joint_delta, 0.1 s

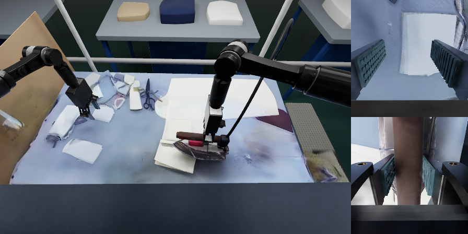R joints -10 73 -75 86 87 154, 413 -123 145, -9 1 -100, -99 10 10, 30. L joints 15 61 -36 92 -75 91, 612 425 52, 0 0 -100, 99 -16 0, 59. Torso joints 351. Base. Head 0 57. Camera 112 -1 771, 55 0 -84, 0 -100 -1

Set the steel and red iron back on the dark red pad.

R502390424491494469487 L500500500500500500501 B500500500 E500499
